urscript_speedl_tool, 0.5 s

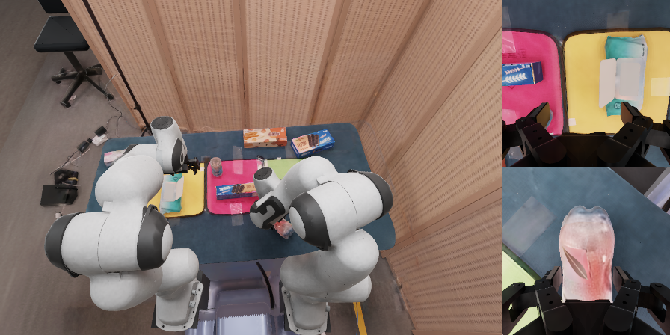R 119 1145 392, 23 95 -21, -71 1 -71, 62. L -280 988 550, 0 100 0, -100 0 -7, 85. Camera 1183, 0 86 50, 100 0 0

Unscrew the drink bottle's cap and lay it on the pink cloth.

speedl(in_tool([0.023, -0.009, -0.088, -0.06, -0.23, -0.09]), a=5) # right
rq_move(190) # right
speedl(in_tool([0.000, 0.000, 0.000, 0.00, 0.00, 0.00]), a=5) # left
rq_move(1) # left
